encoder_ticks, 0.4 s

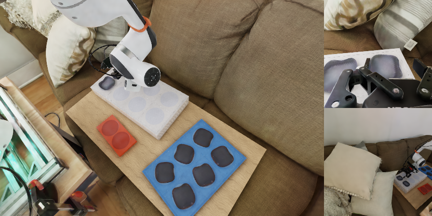R joints -23 66 12 -102 68 125 13, 522 99 292, 9 88 -47, 100 -8 5, 87. Camera 278 -518 880, 30 42 -86, 70 -71 -11
1789,2802,2183,889,2820,3471,2199,87

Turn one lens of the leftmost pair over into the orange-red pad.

1804,2806,2172,889,2815,3487,2235,88
